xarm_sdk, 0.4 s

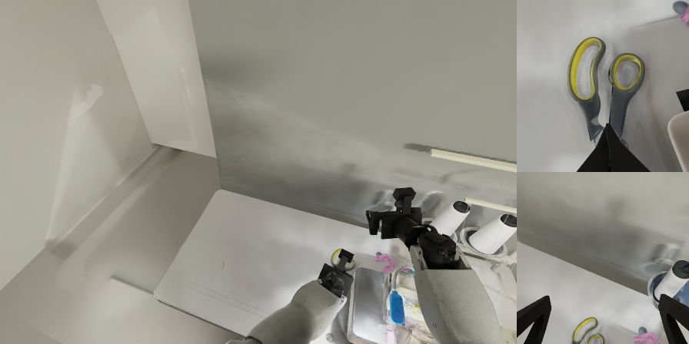R 600 -295 352, 87 7 -50, 8 -100 0, 89. L 556 -212 47, 59 -39 -71, -55 -84 0, 0. Base. Camera 155 60 975, 71 2 -71, 0 -100 -2
right.set_servo_cartesian([600.5, -294.7, 352.2, 179.8, -60.3, 4.8])
right.set_gripper_position(843)
left.set_servo_cartesian([555.6, -211.7, 47.2, -180.0, -44.7, -33.4])
left.set_gripper_position(0)
base.move(0.0, 0.0, 0.0)

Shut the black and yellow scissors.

right.set_servo_cartesian([600.6, -294.7, 352.2, 179.8, -60.4, 4.8])
right.set_gripper_position(842)
left.set_servo_cartesian([559.4, -208.8, 48.5, -179.5, -44.9, -33.5])
base.move(-0.1, -0.1, 0.0)
